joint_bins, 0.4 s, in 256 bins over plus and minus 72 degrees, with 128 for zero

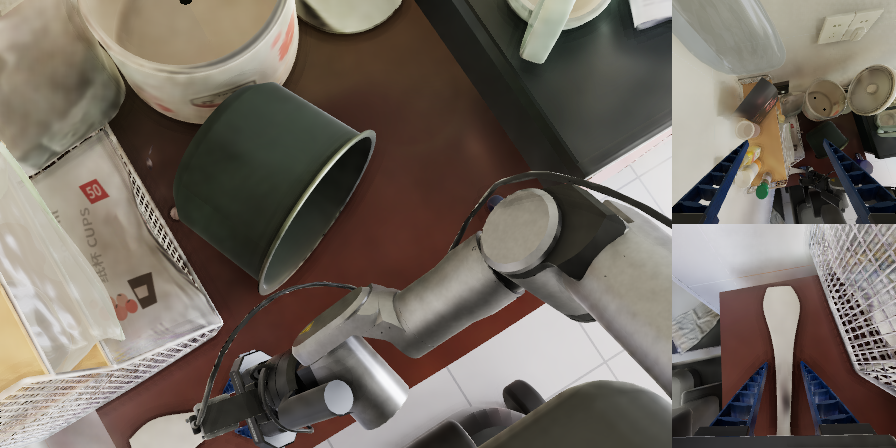R joints -56 -14 100 -73 -31 24 -63, 240 149 23, 10 56 -82, 98 -18 0, 46. L joints 24 163 39 -55 -30 -72 -94, 530 214 687, 55 -10 -83, -16 -99 1, 101. Camera 208 13 1126, 15 -10 -98, -53 -85 0

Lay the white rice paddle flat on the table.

130 129 125 131 125 127 121 0 128 128 128 128 128 128 128 255
